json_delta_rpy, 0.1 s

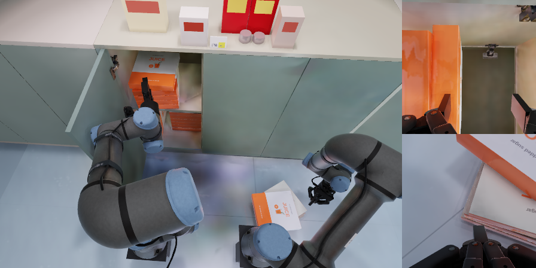R 269 -590 137, -39 31 -87, 62 78 0, 0. L 581 290 695, 96 26 4, -4 2 100, 70. Camera -111 7 1454, 51 3 -86, 7 -100 0

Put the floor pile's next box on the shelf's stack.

{"right": {"position": {"x": 0.5, "y": -0.6, "z": -0.6}, "rotation": {"roll": 0.2, "pitch": 0.0, "yaw": 0.3}}, "left": {"position": {"x": -1.0, "y": 0.4, "z": 1.1}}}
